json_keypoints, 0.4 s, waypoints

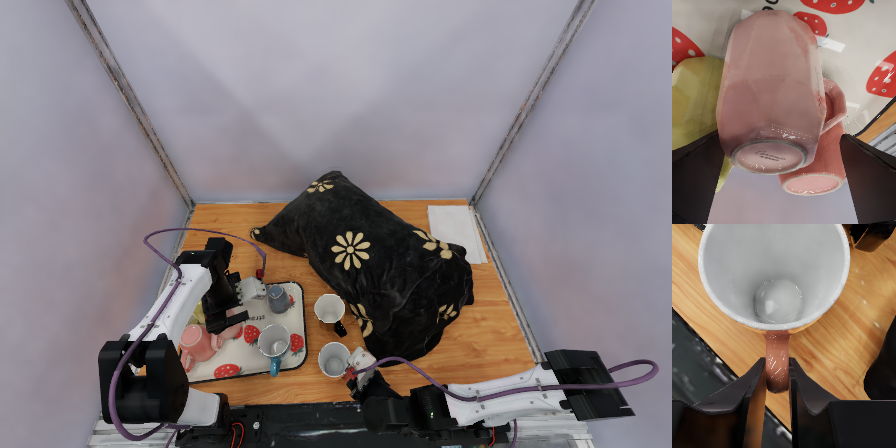R 80 -22 72, 60 59 -54, 71 -70 1, 14. L 244 336 107, -2 1 -100, -94 -35 2, 85. Camera -66 33 891, 62 -3 -79, -4 -100 1
{"right": {"points": [8.4, -93.5, 136.3, 67.8, -10.1, 71.4, 92.4, -34.3, 71.9]}, "left": {"points": [246.9, 334.4, 226.5, 195.1, 317.5, 107.4, 293.4, 353.9, 105.6]}}

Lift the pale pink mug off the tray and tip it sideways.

{"right": {"points": [8.9, -92.3, 132.7, 57.6, 0.7, 67.2, 101.1, -41.4, 67.7]}, "left": {"points": [253.8, 335.0, 218.6, 229.7, 326.5, 98.5, 279.0, 345.1, 98.8]}}
